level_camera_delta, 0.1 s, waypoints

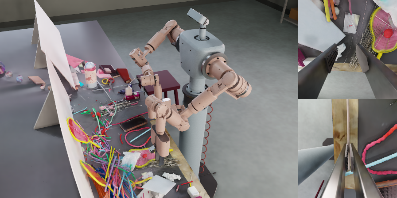R 79 1230 1474, 10 96 -25, -93 0 -36, 4. L 55 1160 1126, -1 100 -5, -36 4 93, 40. Camera 1268, 0 56 83, 100 0 0

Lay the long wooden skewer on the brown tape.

R500516500500500500499 L500500500499500500501
